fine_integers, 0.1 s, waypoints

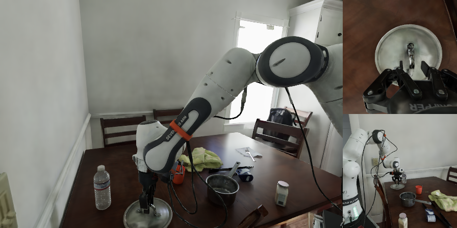R 596 165 77, -3 1 -100, -47 88 2, 49. Camera 179 566 581, 61 -77 -22, -78 -62 3
59570,16541,7654,7552,-30231,-225,4947

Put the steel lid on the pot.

60003,16404,7407,7158,-30529,-41,4982
